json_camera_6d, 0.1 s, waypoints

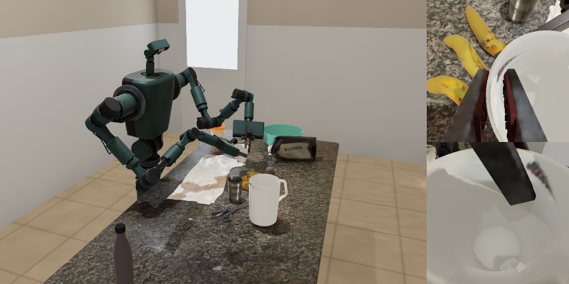R 137 53 1900, 80 34 49, 39 32 -86, 68. L 167 37 1891, -7 95 -30, -100 -8 -3, 9. Camera 847, 0 -94 -34
{"right": {"position": [0.137, 0.053, 1.900], "rotation": [0.446, -0.886, -0.126, 0.391, 0.320, -0.863], "gripper": 0.068}, "left": {"position": [0.167, 0.037, 1.891], "rotation": [0.054, -0.301, -0.952, -0.996, -0.080, -0.031], "gripper": 0.009}}

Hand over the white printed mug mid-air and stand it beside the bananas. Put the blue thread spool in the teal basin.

{"right": {"position": [0.137, 0.053, 1.900], "rotation": [0.446, -0.886, -0.125, 0.395, 0.320, -0.861], "gripper": 0.086}, "left": {"position": [0.167, 0.037, 1.891], "rotation": [0.054, -0.298, -0.953, -0.997, -0.074, -0.033], "gripper": 0.000}}
